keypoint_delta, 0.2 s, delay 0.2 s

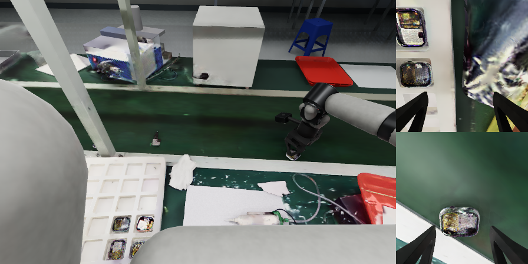R 351 551 442, -1 100 0, 80 0 60, 57. L -464 503 177, 0 100 0, -100 0 -4, 69. Base. Camera 580, 0 72 69, 100 0 0

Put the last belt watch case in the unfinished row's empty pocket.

R501515497503499502497499496 L500500500495500499504500500 B500500500
